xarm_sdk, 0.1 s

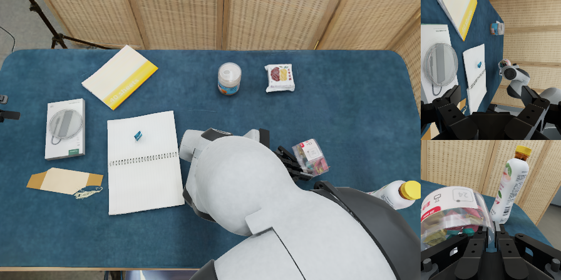R 451 -242 86, -11 -97 -20, -96 5 29, 8. L 551 536 158, 7 -96 -26, 2 -26 97, 85. Camera 234 -14 824, 37 3 -93, 7 -100 -1
right.set_servo_cartesian([450.7, -241.7, 85.9, 124.9, -69.6, -39.7])
right.set_gripper_position(79)
left.set_servo_cartesian([551.2, 536.4, 157.7, 104.9, 0.2, 4.4])
left.set_gripper_position(850)

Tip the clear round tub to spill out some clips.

right.set_servo_cartesian([453.4, -242.3, 80.5, 123.9, -70.5, -39.0])
right.set_gripper_position(1)
left.set_servo_cartesian([551.3, 536.4, 157.6, 104.9, 0.2, 4.5])
left.set_gripper_position(848)
